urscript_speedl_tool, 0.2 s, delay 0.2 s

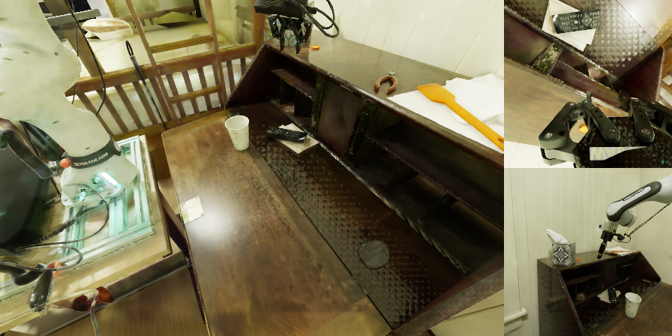R 110 227 765, 7 96 27, -86 -9 51, 53. Camera 526, -6 72 69, 100 8 0

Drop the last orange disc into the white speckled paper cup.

speedl(in_tool([-0.117, -0.077, 0.022, -0.03, -0.18, -0.42]), a=5)
rq_move(102)
